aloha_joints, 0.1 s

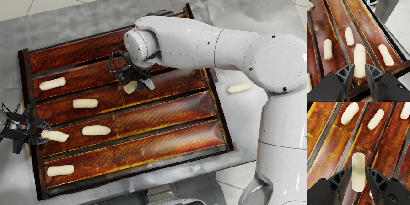R joints 16 -71 -36 -81 48 19 56, 433 -17 120, -9 22 -97, 92 39 0, 31. L joints 33 -16 -22 -89 -20 -14 -86, 333 306 107, -20 -46 -87, -91 41 0, 30. Camera 153 -6 940, 24 -6 -97, -24 -97 0
[0.567, -0.273, -0.387, -1.555, -0.354, -0.248, -1.507, 0.33, 0.273, -1.234, -0.633, -1.421, 0.841, 0.327, 0.971, 0.35]

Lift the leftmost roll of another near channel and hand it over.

[0.567, -0.273, -0.387, -1.555, -0.354, -0.248, -1.507, 0.31, 0.275, -1.234, -0.630, -1.420, 0.846, 0.329, 0.975, 0.33]
